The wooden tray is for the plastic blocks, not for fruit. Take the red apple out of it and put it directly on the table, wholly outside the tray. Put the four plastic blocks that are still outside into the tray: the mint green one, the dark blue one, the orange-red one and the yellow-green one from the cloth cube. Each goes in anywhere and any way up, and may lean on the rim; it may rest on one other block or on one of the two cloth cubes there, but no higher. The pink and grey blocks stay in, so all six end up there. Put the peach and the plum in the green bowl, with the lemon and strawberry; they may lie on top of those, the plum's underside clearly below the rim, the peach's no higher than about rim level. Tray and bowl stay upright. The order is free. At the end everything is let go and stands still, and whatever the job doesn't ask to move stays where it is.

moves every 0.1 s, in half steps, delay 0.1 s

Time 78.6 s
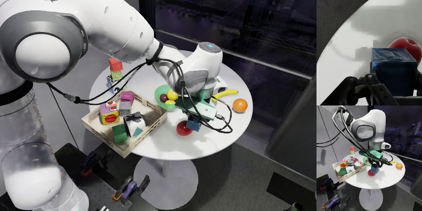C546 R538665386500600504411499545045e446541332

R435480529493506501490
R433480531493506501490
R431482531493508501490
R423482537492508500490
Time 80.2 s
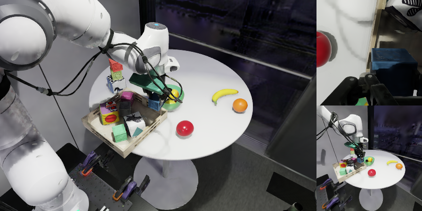C546 R497662413499600502413498549045e432537331

R450520534496508496490
R462540532497506497490
R472560531499506496490
R476576530497506497490
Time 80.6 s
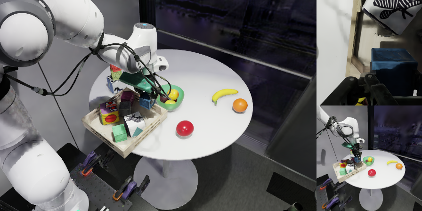C546 R488664417498600501413498549045e431537332

R482570527497506497490
R492568521497506497490
R502562517497506497490
R506556513497504497490
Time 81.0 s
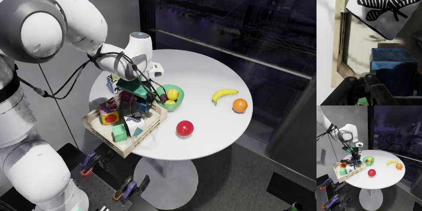C546 R483674420498600502413498550045e434539337

R508550512497504497490
R508544512496504496490
R508538512496504496490
R508532512497504497490
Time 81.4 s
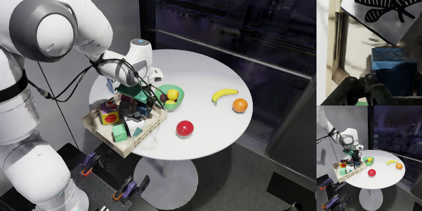C546 R483681420498600501413498550045e437540341

R508530512497504497490
R508528512499504496490
R508528512499504496490
R508524509497506497490
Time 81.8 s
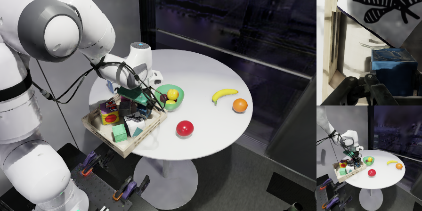C546 R483684420498600501413498550045e438541342

R508518509497506497490
R508514509497504497490
R509510510497504497490
R509508510497504497490
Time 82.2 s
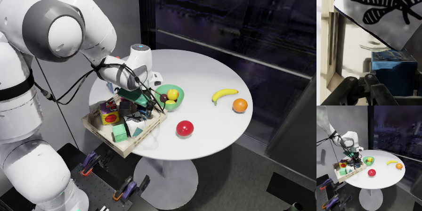C546 R483686420498600501414498550045e439542343

R509508510497504497490
R509508510
R508506509
R505504506
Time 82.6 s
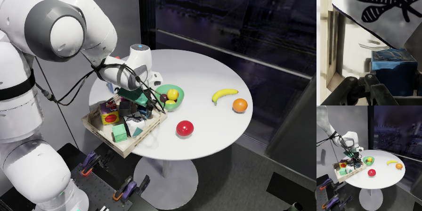C546 R484686421499600500414499551045e440542344

R504502504
hold
hold
hold
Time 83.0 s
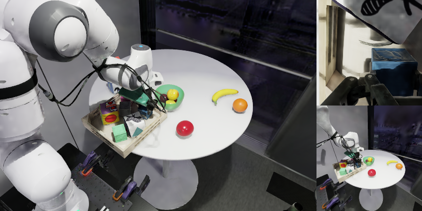C546 R484687422500600500414500552045e440543345

R499498496
R499498496
R499498496
R499498496
R497498497
R497498497
R499498496500500500521
R499496496500500500521
R497466497500500500521
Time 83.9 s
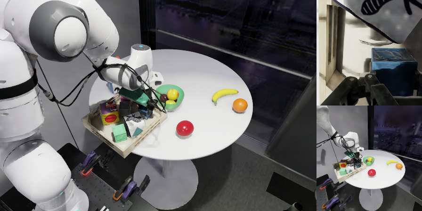C546 R485687422500600500415500552048e440543345

R497436497500500500514
R485394511500504500507
R473362524500506500500
R451354553501518501513
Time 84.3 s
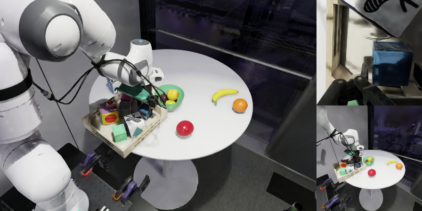C546 R485679422501600500415501552067e437541342

R431360573500526503511
R424392580501528504508
R428422579500528506500
R435446575500526506500
